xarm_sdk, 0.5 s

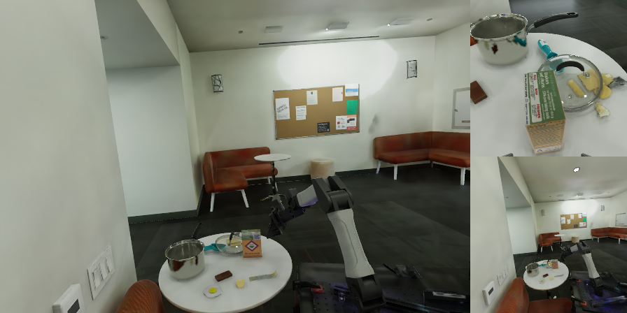R 310 -398 110, 90 -2 -44, -3 -100 -3, 73. Camera 209 696 647, 21 -97 -14, -98 -20 -9
arm.set_servo_cartesian([310.2, -398.5, 109.6, -176.3, -63.9, -5.3])
arm.set_gripper_position(837)

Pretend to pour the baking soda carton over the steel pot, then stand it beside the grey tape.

arm.set_servo_cartesian([352.7, -400.9, 95.1, -177.5, -64.2, 0.4])
